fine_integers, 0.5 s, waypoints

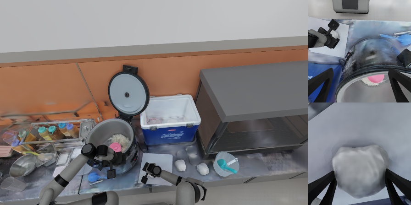R 356 -17 32, 13 -9 -99, 56 83 0, 74. L 302 190 398, 0 -5 -100, -5 100 -5, 89. Camera -40 -38 1305, 68 -3 -73, -6 -100 -2
35636,-1722,3153,8720,28603,-679,7430,30188,18960,39835,857,-31380,860,8918

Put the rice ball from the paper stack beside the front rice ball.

35801,-2121,6843,8652,28567,-608,7231,30188,18960,39835,857,-31380,860,8918
